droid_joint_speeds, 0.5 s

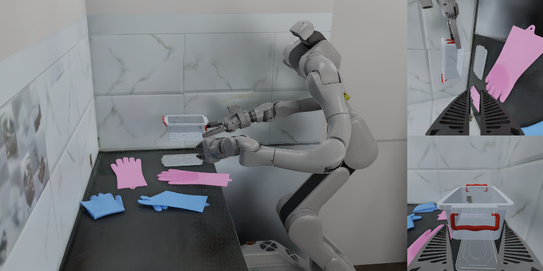R joints -111 1 13 -140 8 -4 11, 391 -285 157, 97 3 -26, 3 -100 1, 115. L joints 56 47 8 -113 42 -46 -29, 438 9 169, 35 -84 -41, -15 38 -91, 21. Camera 598 1721 872, -10 -93 -34, -99 10 0

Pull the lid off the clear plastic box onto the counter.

[0.26, -0.01, -0.07, 0.51, -0.07, 0.24, -0.01, 0.37, 0.00, 0.00, 0.00, 0.00, 0.00, 0.00, 0.00, 0.81]
